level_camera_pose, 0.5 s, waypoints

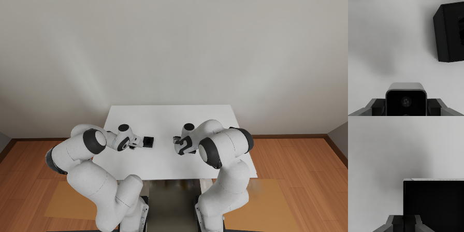R 118 1045 525, -1 100 2, 99 1 -12, 2. L -323 1073 529, -1 100 2, 98 1 -21, 41. Camera 1154, 2 78 62, 100 -2 0
R529761381499600502599501488002 L419768382499600502598501479041

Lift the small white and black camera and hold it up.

R476764382500600500597500477001 L389765379500600500596500473038
